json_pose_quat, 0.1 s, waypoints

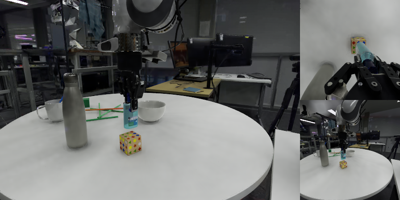R 547 221 152, 0 1 -100, -96 27 0, 31. Camera 186 601 306, 58 -78 -25, -80 -60 1
{"arm": {"position": [0.547, 0.221, 0.152], "rotation": [0.001, -0.603, 0.797, 0.003], "gripper": 0.031}}

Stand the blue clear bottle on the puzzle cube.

{"arm": {"position": [0.550, 0.223, 0.152], "rotation": [-0.002, -0.603, 0.798, 0.002], "gripper": 0.000}}
